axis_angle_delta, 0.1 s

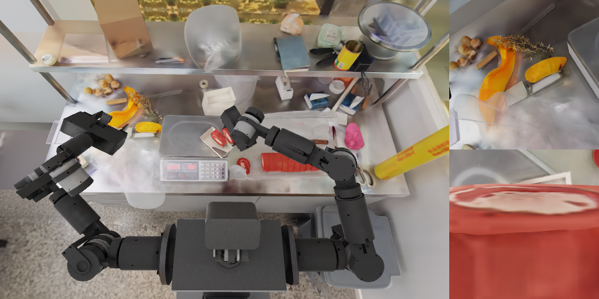R 449 -13 241, 27 19 -94, -79 -52 -33, 69. L 422 406 386, 75 -2 -66, -33 -88 -35, 86. Camera -3 25 1098, 41 -2 -91, 1 -100 2

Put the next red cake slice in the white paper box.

right position: 0.8 5.1 -0.2; rotation: 0.05 -0.12 0.99 9.9; gripper: 6.8
